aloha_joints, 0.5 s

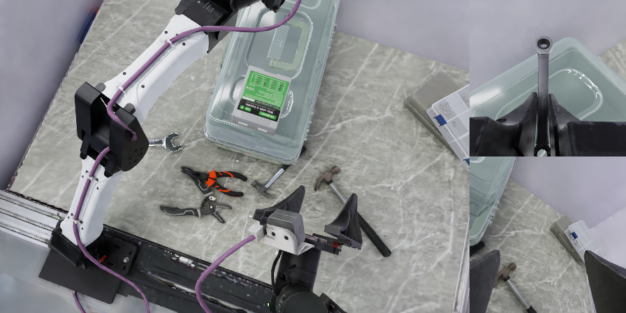R joints 67 65 29 34 64 -39, 254 -119 245, 100 5 -1, 5 -76 64, 89. L joints -17 143 136 -5 17 4, 662 55 230, 81 -56 -20, -57 -82 0, 12. Camera 160 16 763, 20 6 -98, 33 -95 1
[-0.289, 2.497, 2.367, -0.086, 0.305, 0.065, 0.13, 1.172, 1.136, 0.514, 0.599, 1.116, -0.684, 1.00]

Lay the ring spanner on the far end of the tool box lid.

[-0.293, 2.486, 2.287, -0.011, 0.311, 0.058, 0.00, 1.172, 1.136, 0.514, 0.599, 1.116, -0.684, 1.00]
